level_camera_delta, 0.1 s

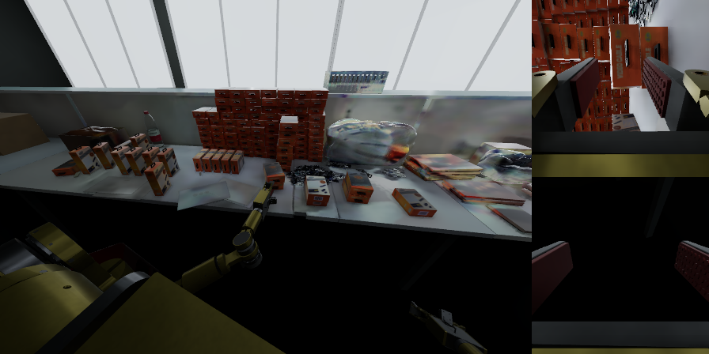R 629 809 268, 33 67 66, 90 0 -45, 83. L 24 498 669, 29 10 95, -3 100 -10, 40. Base. Head 25 33. Camera 587, 0 55 84, 100 1 0

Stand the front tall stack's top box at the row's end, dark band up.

R500500500 L505504508500496501494 B500500500 E500500
